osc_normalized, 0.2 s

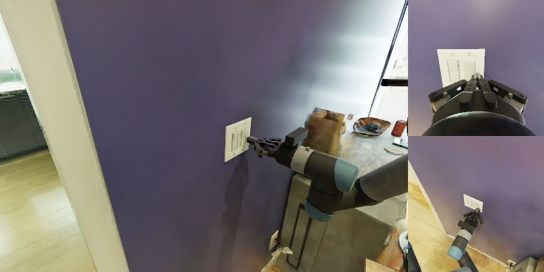R 572 -182 359, 98 -20 -1, -20 -98 -1, 1. Camera 341 439 688, 52 -74 -44, -82 -57 -1

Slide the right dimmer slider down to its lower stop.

[-0.006, 0.003, -0.077, 0.000, 0.000, 0.000, 1.00]
